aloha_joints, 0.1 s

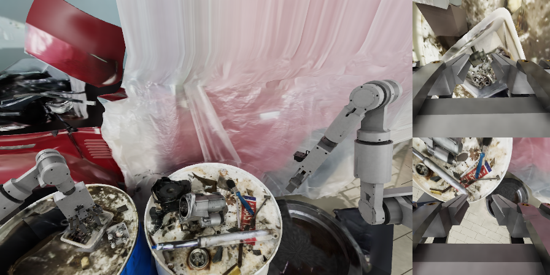R joints 148 -75 -81 -99 31 144 -16, 558 -290 269, 15 16 -98, 71 -70 0, 41. L joints 61 64 -68 -97 -43 108 94, 526 461 67, 0 -1 -100, -64 77 -1, 38. Torso joints 59. Base. Camera 102 2 786, 82 1 -58, 1 -100 -1
[1.057, 1.110, -1.190, -1.697, -0.753, 1.880, 1.648, 0.51, 2.577, -1.316, -1.417, -1.721, 0.536, 2.515, -0.286, 0.55, 0.059, 0.000, 0.000, 0.000]

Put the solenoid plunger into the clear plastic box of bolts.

[1.071, 1.117, -1.182, -1.679, -0.739, 1.853, 1.658, 0.00, 2.577, -1.316, -1.417, -1.721, 0.536, 2.515, -0.286, 0.54, 0.059, 0.000, 0.000, 0.000]
